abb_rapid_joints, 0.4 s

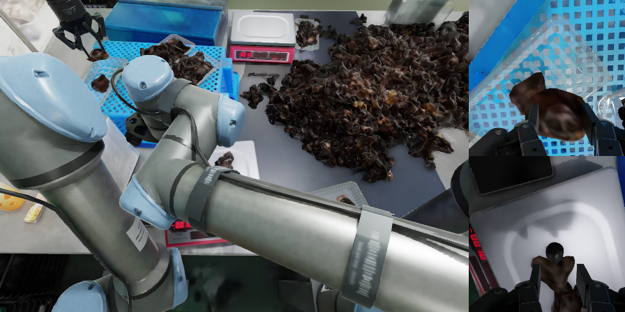R joints -24 -100 -99 -71 90 -13, 344 137 201, 0 0 -100, 98 -20 0, 37. L joints -67 -120 -60 -90 90 -17, 701 452 278, 0 0 -100, 63 -78 0, 44. Camera 75 2 759, 46 0 -89, 1 -100 0
T_ROB_R: MoveAbsJ [-24.5,-99.7,-98.9,-71.2,90.2,-13.1], vmax, fine, tool0;
T_ROB_R: g_MoveTo 36.9;
T_ROB_L: MoveAbsJ [-67.4,-119.7,-59.9,-90.0,90.3,-17.3], vmax, fine, tool0;
T_ROB_L: g_MoveTo 44.1;

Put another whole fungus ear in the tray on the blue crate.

T_ROB_R: MoveAbsJ [-24.4,-99.7,-98.9,-71.2,90.2,-13.1], vmax, fine, tool0;
T_ROB_R: g_MoveTo 37.2;
T_ROB_L: MoveAbsJ [-66.7,-125.0,-63.1,-81.7,90.3,-16.6], vmax, fine, tool0;
T_ROB_L: g_MoveTo 3.6;
